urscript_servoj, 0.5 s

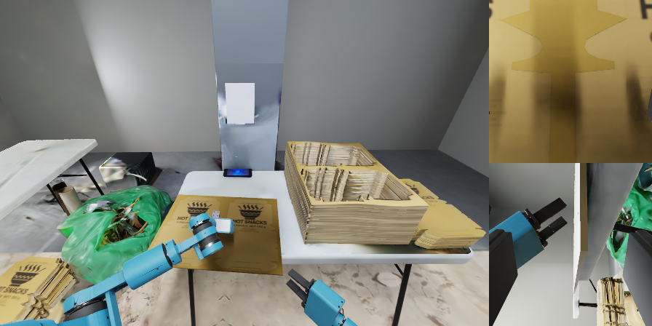R joints 96 -78 45 79 9 16 -87, 468 -151 11, 74 67 1, 1 0 -100, 50. L joints -123 -99 150 -76 9 78 -57, 666 114 41, 64 -5 -77, -8 -100 -1, 72. Torso joints 173. Base. Camera 54 -1 695, 87 1 -50, 0 -100 -1
servoj([1.6681, -1.3666, 0.7893, 1.3786, 0.1586, 0.2707, -1.5152]) # right
rq_move(79) # right
servoj([-2.1490, -1.7209, 2.6118, -1.3331, 0.1553, 1.3631, -0.9972]) # left
rq_move(0) # left
set_torso([0.173])
set_base([0.000, 0.000, 0.0000])

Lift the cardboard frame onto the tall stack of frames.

servoj([1.7154, -1.4110, 0.7771, 1.3354, 0.1587, 0.2488, -1.5172]) # right
rq_move(150) # right
servoj([-2.1169, -1.7294, 2.5823, -1.3615, 0.1874, 1.3775, -0.9694]) # left
set_base([0.000, 0.000, 0.0006])
